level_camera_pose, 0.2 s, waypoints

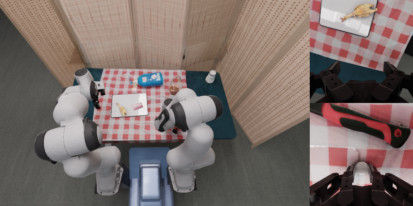R 101 1227 537, 0 100 0, 5 0 -100, 27. L -395 1029 607, 0 100 0, 33 0 -95, 85. Camera 1251, 1 86 51, 100 -1 0
R525807384500600500505500400027 L401757402500600500533500405085

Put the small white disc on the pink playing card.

R524799385500600500505500400000
